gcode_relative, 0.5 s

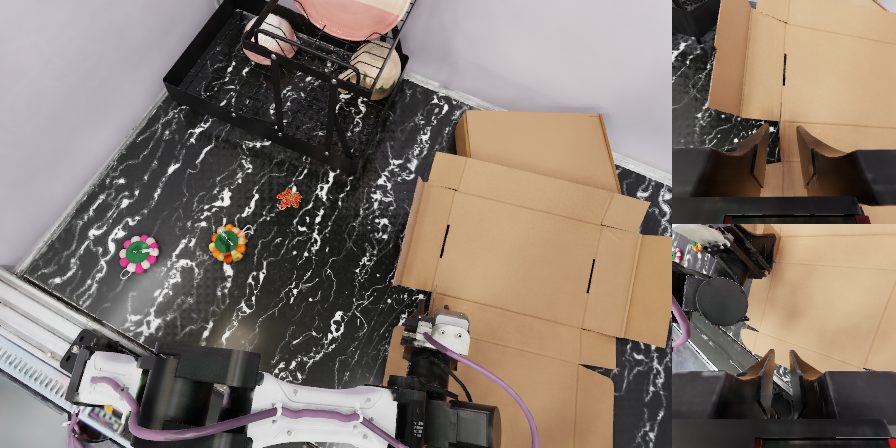R 167 -301 162, 51 64 -57, 47 -77 -44, 18. L 317 -102 65, 96 22 -19, 25 -96 10, 33. Camera 146 -20 750, 31 17 -94, 45 -89 -1

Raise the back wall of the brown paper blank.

T1 G91 G1 X0.0 Y0.0 Z0.0 A0.0 B0.0 C0.0 S18.3
T2 G91 G1 X1.4 Y0.1 Z0.0 A0.0 B0.0 C0.0 S32.1
